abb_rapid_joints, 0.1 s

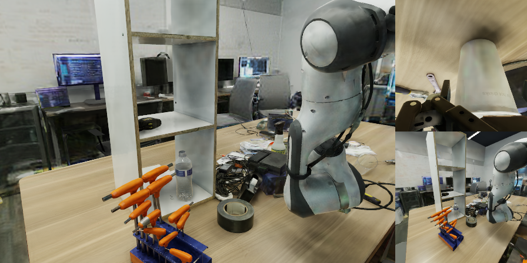R joints 6 40 -28 -142 23 211 25, 468 -336 79, 33 -56 -76, 86 50 1, 88. Camera 90 445 543, 78 -56 -29, -59 -81 0
MoveAbsJ [5.6,40.3,-27.9,-141.9,23.5,210.6,24.9], vmax, fine, tool0;
g_MoveTo 88.0;

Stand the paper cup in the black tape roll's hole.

MoveAbsJ [3.3,44.8,-27.8,-136.7,21.8,209.9,26.2], vmax, fine, tool0;
g_MoveTo 88.4;
